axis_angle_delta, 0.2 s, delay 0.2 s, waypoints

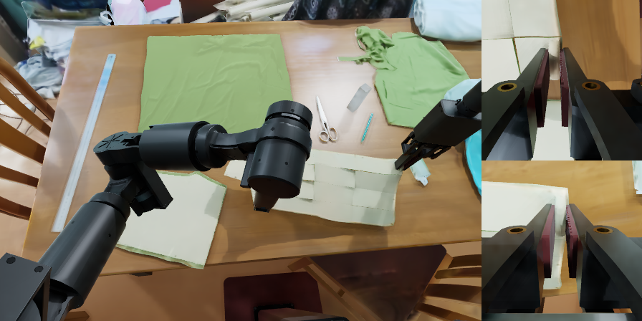R 359 -259 105, -6 4 -100, -19 -98 -3, 8. L 275 127 107, 2 -1 -100, -97 23 -2, 8. Camera 74 215 755, 44 -7 -90, -7 -100 4

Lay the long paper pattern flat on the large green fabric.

right position: 1.6 1.4 0.0; rotation: 0.44 0.69 -0.57 0.2; gripper: 0.2
left position: 2.1 1.3 0.0; rotation: 0.26 -0.40 -0.88 1.3; gripper: 0.2
